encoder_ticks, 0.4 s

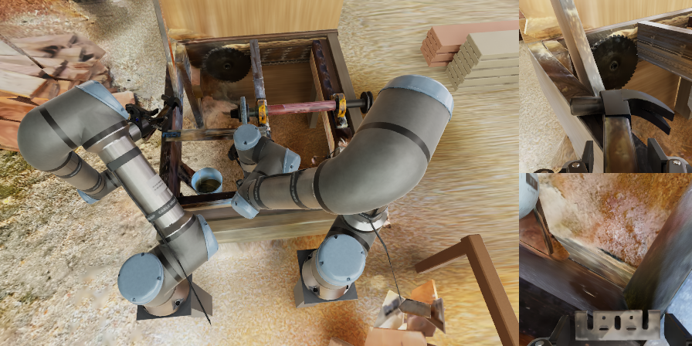R joints -38 -96 -139 -39 88 20, 327 -63 9, -2 -8 -100, 52 -85 5, 83. L joints -55 -141 -116 29 34 45, 691 302 17, 78 -46 -42, -52 -85 -4, 52. Camera -153 -47 1011, 47 -2 -88, -9 -100 -2
1612,960,465,1600,3053,2275,83,1425,440,732,2373,2438,2562,52

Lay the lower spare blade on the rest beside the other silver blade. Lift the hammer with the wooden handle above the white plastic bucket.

1612,957,463,1604,3053,2276,83,1423,439,734,2375,2441,2560,52
